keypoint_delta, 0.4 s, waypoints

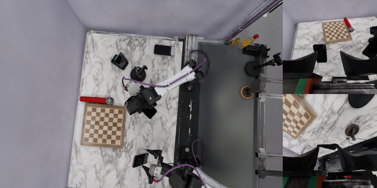R 9 859 18, -21 98 5, 66 10 74, 71. L 24 825 -285, -92 31 24, 24 -3 97, 87. Camera 1054, 0 100 8, 100 0 0

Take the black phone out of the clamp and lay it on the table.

R495539458565512508513500445 L497521459507534494511527484
